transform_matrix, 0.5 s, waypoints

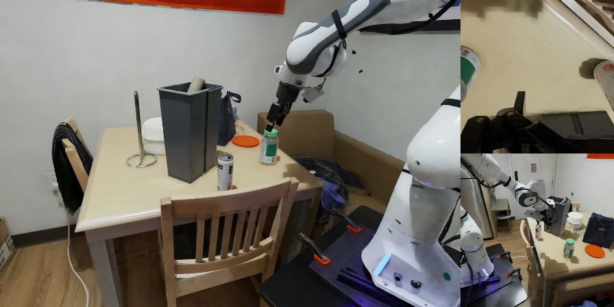R 471 -45 240, 21 9 -97, -29 96 2, 88. Camera -55 641 525, 67 -61 -42, -66 -75 5
matrix: -0.932 -0.291 0.214 0.471 -0.278 0.956 0.090 -0.045 -0.231 0.024 -0.973 0.240; gripper: 0.088

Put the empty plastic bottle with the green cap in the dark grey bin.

matrix: -0.907 -0.330 0.262 0.600 -0.317 0.944 0.091 -0.206 -0.277 0.000 -0.961 0.193
